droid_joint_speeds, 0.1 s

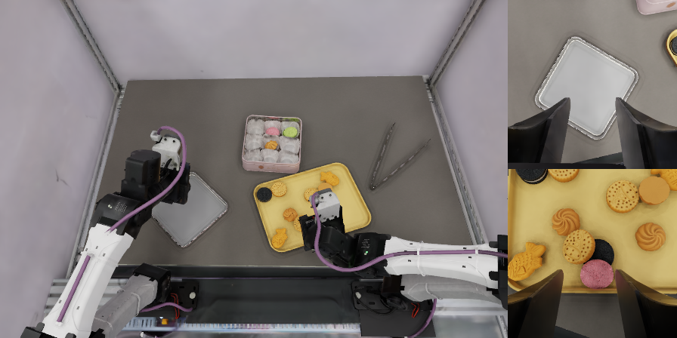R joints 72 57 25 -18 41 38, 164 -110 75, 77 26 -59, 31 -95 -2, 56. L joints -16 48 51 -44 -1 -1, 238 241 197, 73 -19 -66, -25 -97 0, 50. Camera -159 13 965, 49 4 -87, 1 -100 -4

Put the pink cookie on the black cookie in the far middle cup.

[0.00, 0.00, -0.01, 0.02, 0.01, -0.03, 0.35, 0.00, 0.00, 0.00, 0.00, 0.00, 0.00, 0.42]
